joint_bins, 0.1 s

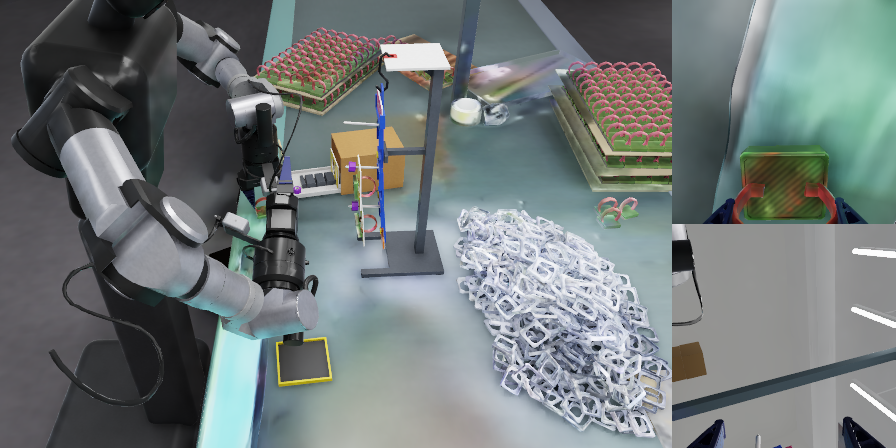R joints -55 -68 94 -83 148 88 33, 308 -114 348, -3 93 38, 5 -38 92, 57. L joints -27 52 -50 -124 44 90 98, 217 195 37, -2 -2 -100, -96 -28 2, 49. Camera 384 -1032 962, 1 78 -63, 100 -2 -1

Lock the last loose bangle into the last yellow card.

126 128 127 119 126 119 125 142 125 131 133 119 135 135 124 85
